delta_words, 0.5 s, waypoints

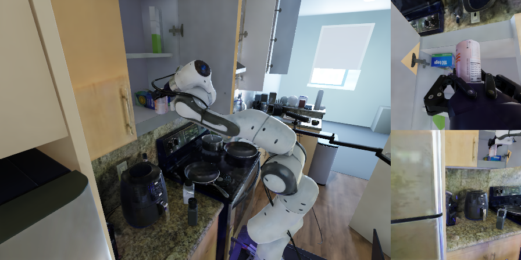R -178 220 922, -60 47 65, -73 0 -68, 66. Camera 986, 0 40 92, 100 0 0

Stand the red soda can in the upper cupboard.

R left 48 down 6 away 53 tipaway 0 close 1
